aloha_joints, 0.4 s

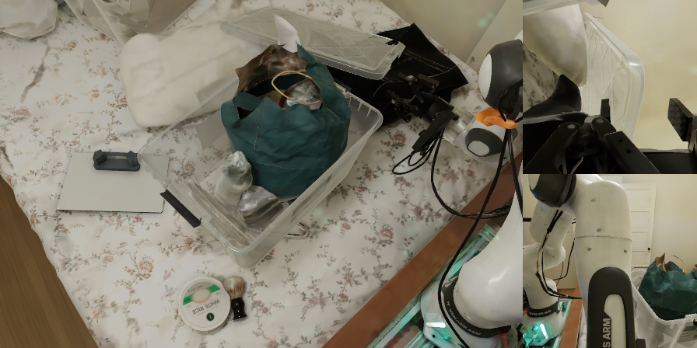R joints -31 39 -24 -133 125 80 -53, 503 -320 200, 99 14 5, 0 -34 94, 56. Camera 186 427 1069, 35 -29 -89, -64 -77 -1
[-0.540, 0.684, -0.420, -2.324, 2.175, 1.401, -0.917, 0.64]

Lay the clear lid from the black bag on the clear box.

[-0.577, 0.729, -0.384, -2.290, 2.214, 1.345, -0.871, 0.65]
